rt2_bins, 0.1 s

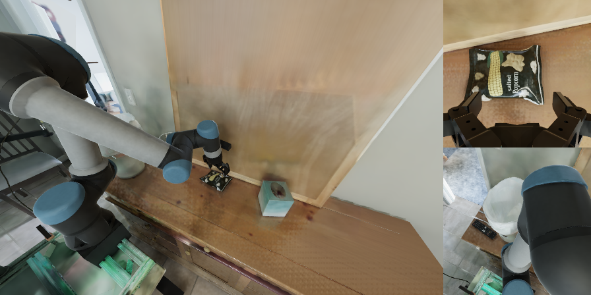R 445 -346 137, 26 -4 -97, -14 -99 0, 85. Camera 2 -562 639, 74 34 -58, 45 -89 5

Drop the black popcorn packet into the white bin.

0 128 128 127 128 128 128 12
